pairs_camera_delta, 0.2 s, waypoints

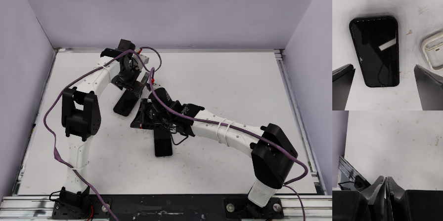R -111 47 873, -72 -2 69, 69 11 72, 0. L -151 -85 1072, 18 26 95, 87 40 -27, 85. Camera 944, -1 -51 -86

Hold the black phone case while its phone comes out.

R: position x=-14 y=-2 z=+3 rotation rx=+1.1 ry=+0.3 rz=+0.5 | L: position x=-7 y=-11 z=+0 rotation rx=+2.5 ry=-1.9 rz=-3.2 grip=+1
